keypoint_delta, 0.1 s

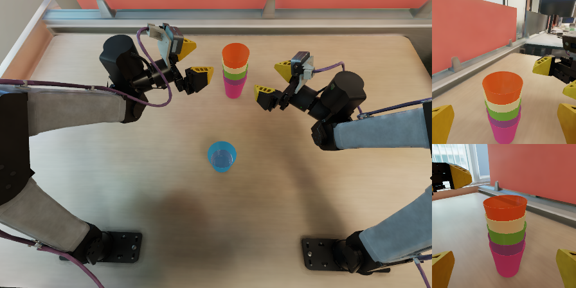R 136 394 373, -75 1 66, 66 1 75, 92. L -46 346 396, 88 1 47, 47 -1 -88, 92. Camera 553, -2 91 41, 100 2 0

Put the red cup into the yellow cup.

done
